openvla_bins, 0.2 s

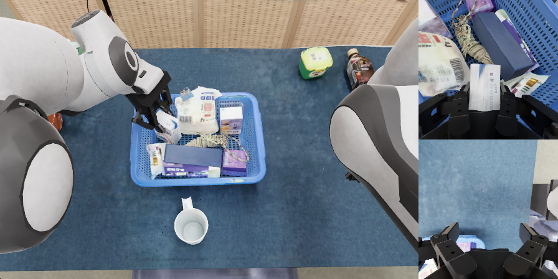R 265 28 593, 1 46 89, 2 89 -46, 85. L -123 -49 842, 37 58 73, -50 78 -37, 36. Camera 846, 0 -43 -90

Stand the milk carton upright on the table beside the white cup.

128 128 128 128 128 128 255 126 115 98 128 128 128 1
